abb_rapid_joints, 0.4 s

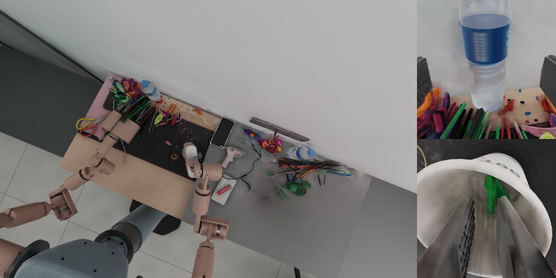R joints -57 93 81 -83 17 104 78, 508 -153 36, 14 26 -95, -88 -42 -24, 15. L joints -95 -101 129 -90 54 36 -49, 651 150 134, 95 -20 -24, -21 -98 -1, 81. Camera 534 -262 1249, 7 3 -100, 33 -94 0
T_ROB_R: MoveAbsJ [-56.7,92.6,80.9,-82.6,17.0,104.4,78.1], vmax, fine, tool0;
T_ROB_R: g_MoveTo 15.4;
T_ROB_L: MoveAbsJ [-94.9,-100.6,129.2,-89.6,53.9,36.5,-49.3], vmax, fine, tool0;
T_ROB_L: g_MoveTo 81.4;

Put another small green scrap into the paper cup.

T_ROB_R: MoveAbsJ [-56.6,92.6,81.0,-83.7,17.0,105.3,78.3], vmax, fine, tool0;
T_ROB_R: g_MoveTo 13.7;
T_ROB_L: MoveAbsJ [-95.0,-100.8,129.4,-89.6,54.0,36.9,-49.0], vmax, fine, tool0;
T_ROB_L: g_MoveTo 81.8;
